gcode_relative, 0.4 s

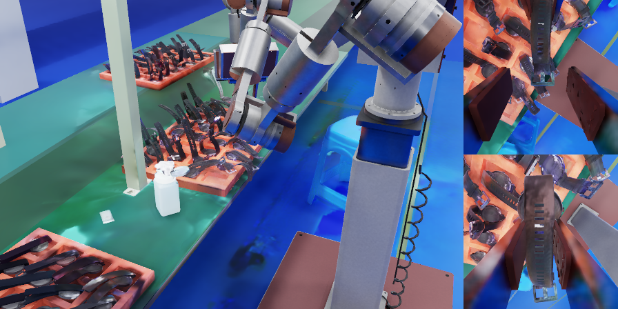R 435 -54 173, -11 9 -99, -87 -49 5, 19. L 397 11 218, 13 -20 -97, -83 -55 0, 44. Camera -66 1113 701, 36 -79 -49, -91 -42 0

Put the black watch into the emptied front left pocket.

T1 G91 G1 X0.0 Y0.0 Z0.0 A0.0 B0.0 C0.0 S7.0
T2 G91 G1 X3.7 Y-7.0 Z-36.5 A-1.3 B-1.3 C0.5 S44.3
